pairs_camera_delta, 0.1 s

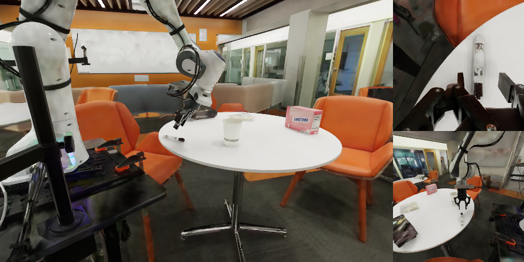R -79 -26 907, -48 73 48, 41 -30 86, 50. Camera 332, 0 -95 -30

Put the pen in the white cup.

position x=+5 y=+7 z=+8 rotation rx=-0.1 ry=+1.7 rz=+2.9
